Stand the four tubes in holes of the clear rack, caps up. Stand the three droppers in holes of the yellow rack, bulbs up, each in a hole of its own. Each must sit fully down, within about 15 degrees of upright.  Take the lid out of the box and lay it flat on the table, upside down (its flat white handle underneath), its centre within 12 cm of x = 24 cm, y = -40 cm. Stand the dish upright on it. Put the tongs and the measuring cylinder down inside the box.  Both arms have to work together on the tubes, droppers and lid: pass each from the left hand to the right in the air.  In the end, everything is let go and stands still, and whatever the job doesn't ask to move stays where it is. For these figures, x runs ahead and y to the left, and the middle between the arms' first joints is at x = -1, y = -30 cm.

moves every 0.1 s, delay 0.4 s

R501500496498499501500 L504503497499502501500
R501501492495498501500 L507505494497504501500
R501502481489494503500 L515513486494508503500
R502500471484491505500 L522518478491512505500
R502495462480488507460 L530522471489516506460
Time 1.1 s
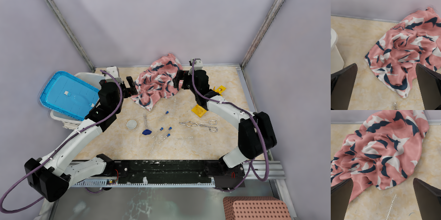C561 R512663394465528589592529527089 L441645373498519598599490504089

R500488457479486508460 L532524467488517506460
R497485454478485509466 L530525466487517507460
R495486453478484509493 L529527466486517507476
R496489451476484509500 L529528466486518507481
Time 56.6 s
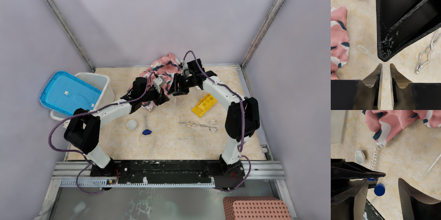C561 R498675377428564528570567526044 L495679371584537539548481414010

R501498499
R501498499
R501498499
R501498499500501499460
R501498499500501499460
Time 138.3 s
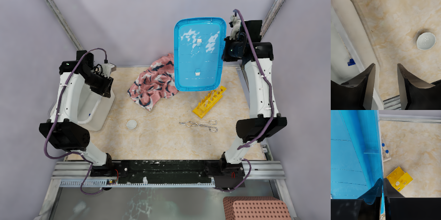C561 R562629398492559580600504507002 L416661367519592535586501449033

L545497493506510498500
L544498493506510498500
L543500493506510497500
L543499495506510497500
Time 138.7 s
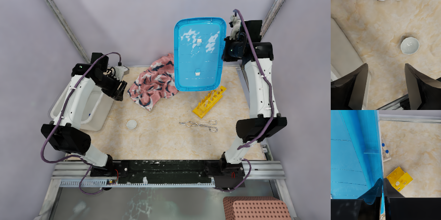C561 R562629398492559580600504507002 L429662365525591534580500440055

L542498496507510497500
L544499496507510497500
L545501496506510497500
L544503496505510497500
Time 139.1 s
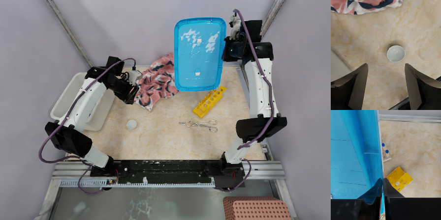C561 R562629398492559580600504507002 L445666361530590530570500429055

L545505497504510497500
L546509498503510497500
L545512498502510498500
L546511497503510498500
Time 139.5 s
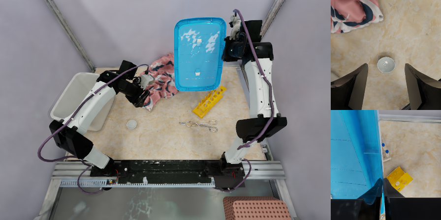C561 R562629398492559580600504507002 L457667359535589529562501422055

L547509497503511497500
L547507498504511497500
L548505499504511496500
L550503500505511495500
